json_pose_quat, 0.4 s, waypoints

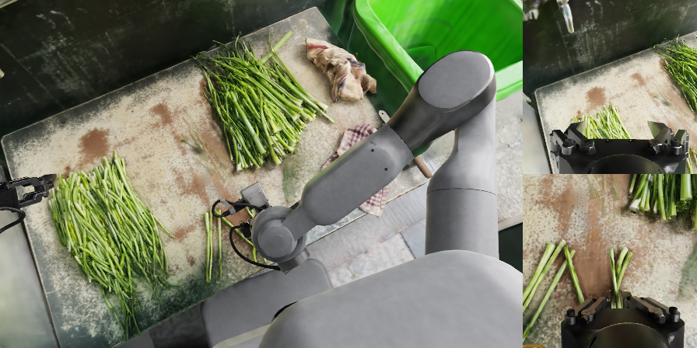R 318 -22 12, 32 7 -94, 21 -98 0, 12. L 426 321 355, 55 -16 -82, -28 -96 0, 88. Camera 122 24 914, 32 -11 -94, -32 -95 0
{"right": {"position": [0.318, -0.022, 0.012], "rotation": [0.017, -0.980, -0.104, -0.166], "gripper": 0.012}, "left": {"position": [0.426, 0.321, 0.355], "rotation": [0.044, 0.944, -0.132, 0.298], "gripper": 0.088}}

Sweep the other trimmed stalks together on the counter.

{"right": {"position": [0.316, -0.017, 0.037], "rotation": [0.017, -0.982, -0.094, -0.164], "gripper": 0.008}}
